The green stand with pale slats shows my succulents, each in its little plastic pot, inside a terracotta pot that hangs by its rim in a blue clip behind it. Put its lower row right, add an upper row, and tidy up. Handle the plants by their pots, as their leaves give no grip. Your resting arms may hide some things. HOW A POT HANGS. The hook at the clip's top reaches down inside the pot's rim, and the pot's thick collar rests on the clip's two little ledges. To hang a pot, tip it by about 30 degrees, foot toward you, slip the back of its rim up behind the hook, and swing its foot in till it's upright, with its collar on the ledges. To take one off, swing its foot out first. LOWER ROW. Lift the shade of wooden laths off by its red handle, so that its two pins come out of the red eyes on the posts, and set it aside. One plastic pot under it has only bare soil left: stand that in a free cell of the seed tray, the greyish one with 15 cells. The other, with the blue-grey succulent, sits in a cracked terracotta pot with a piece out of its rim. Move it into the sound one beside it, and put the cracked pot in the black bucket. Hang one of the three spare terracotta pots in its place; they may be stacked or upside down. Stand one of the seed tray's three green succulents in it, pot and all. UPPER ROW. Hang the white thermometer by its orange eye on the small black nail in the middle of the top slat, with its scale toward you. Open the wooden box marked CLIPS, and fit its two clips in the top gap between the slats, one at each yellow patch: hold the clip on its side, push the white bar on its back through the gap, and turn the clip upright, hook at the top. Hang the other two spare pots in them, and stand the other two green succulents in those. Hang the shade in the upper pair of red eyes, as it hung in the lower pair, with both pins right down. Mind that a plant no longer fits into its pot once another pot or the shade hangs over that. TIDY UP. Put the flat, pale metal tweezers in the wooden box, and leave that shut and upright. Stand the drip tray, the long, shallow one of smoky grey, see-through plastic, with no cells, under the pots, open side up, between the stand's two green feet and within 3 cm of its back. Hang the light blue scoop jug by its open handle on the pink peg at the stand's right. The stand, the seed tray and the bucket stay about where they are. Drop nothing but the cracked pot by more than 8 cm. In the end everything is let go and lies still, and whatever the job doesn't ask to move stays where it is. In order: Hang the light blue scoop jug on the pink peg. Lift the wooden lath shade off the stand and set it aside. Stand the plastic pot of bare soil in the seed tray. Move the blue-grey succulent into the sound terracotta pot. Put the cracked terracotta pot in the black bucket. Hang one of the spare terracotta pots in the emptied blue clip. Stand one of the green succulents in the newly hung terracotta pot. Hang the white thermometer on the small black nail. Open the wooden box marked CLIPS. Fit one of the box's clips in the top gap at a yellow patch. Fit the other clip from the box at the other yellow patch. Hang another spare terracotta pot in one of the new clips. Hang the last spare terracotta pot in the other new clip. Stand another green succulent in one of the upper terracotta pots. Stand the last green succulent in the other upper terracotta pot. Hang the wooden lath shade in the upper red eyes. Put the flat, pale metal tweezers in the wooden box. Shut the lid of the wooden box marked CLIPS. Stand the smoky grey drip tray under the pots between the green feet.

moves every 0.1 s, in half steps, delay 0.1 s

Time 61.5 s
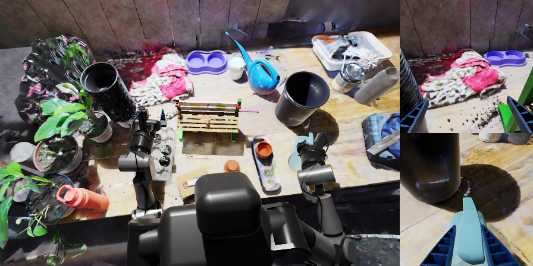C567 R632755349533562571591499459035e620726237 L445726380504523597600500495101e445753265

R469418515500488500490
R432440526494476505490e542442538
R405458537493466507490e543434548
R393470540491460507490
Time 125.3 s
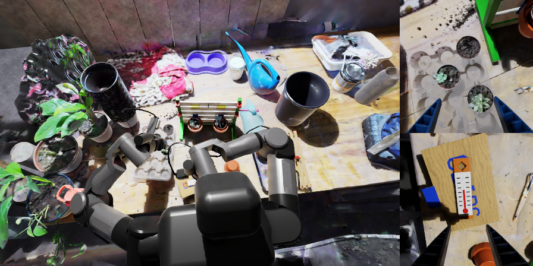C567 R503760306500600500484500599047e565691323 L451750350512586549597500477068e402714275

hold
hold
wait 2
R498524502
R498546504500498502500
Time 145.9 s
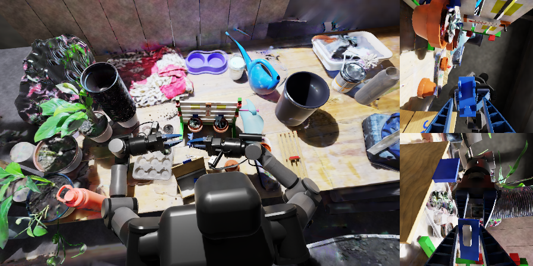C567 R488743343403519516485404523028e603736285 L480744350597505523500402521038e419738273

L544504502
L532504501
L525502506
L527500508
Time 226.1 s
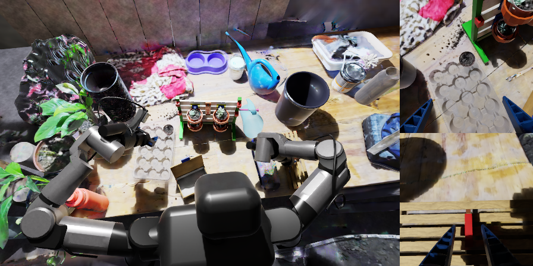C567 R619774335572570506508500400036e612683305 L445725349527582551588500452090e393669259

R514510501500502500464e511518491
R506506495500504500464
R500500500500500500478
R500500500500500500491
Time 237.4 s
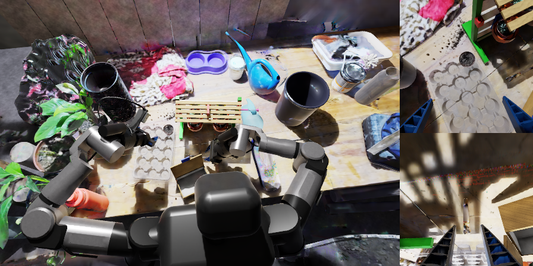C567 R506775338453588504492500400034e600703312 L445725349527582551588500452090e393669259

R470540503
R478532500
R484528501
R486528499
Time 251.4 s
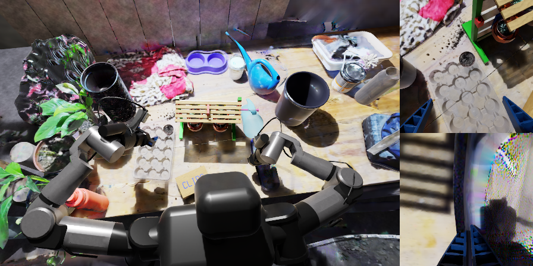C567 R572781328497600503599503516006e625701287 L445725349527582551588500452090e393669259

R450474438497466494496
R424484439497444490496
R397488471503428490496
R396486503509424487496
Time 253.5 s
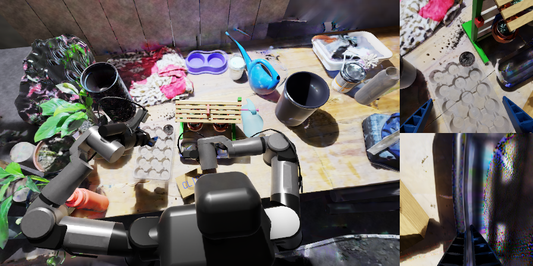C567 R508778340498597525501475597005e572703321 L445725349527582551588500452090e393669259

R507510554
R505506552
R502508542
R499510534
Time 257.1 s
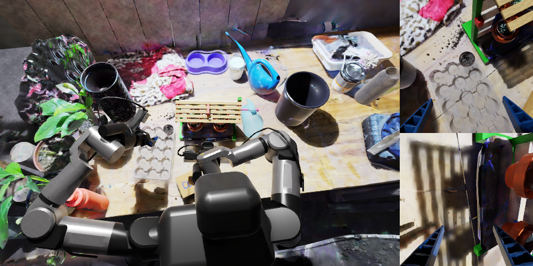C567 R510763345498583555501445583075e572698322 L445725349527582551588500452090e393669259

R502498504502502500509
R502498504
R502498504
hold
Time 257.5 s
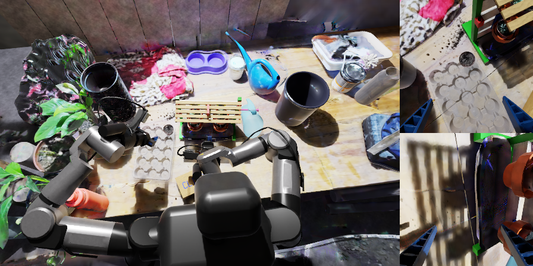C567 R510763345498583556501444583089e572696322 L445725349527582551588500452090e393669259

hold
hold
hold
hold
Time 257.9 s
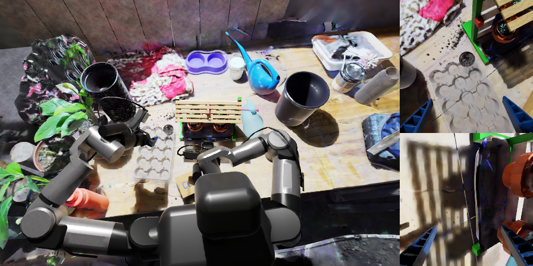C567 R510763345498583556501444583089e572696322 L445725349527582551588500452090e393669259

hold
hold
hold
hold
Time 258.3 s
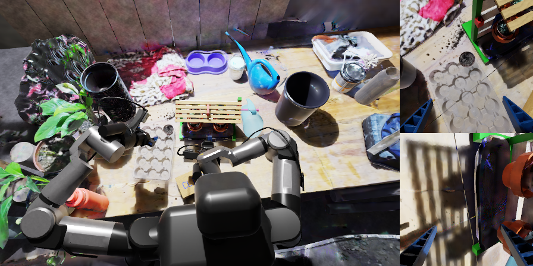C567 R510763345498583556501444583089e572696322 L445725349527582551588500452090e393669259

hold
hold
hold
hold
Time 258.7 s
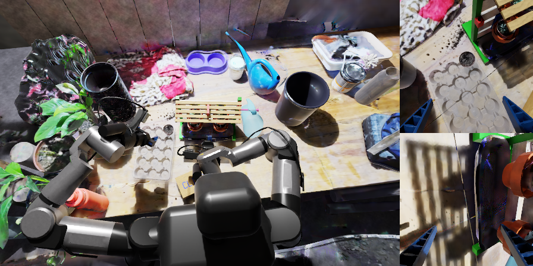C567 R510763346498583556501444583089e572696322 L445725349527582551588500452090e393669259

done
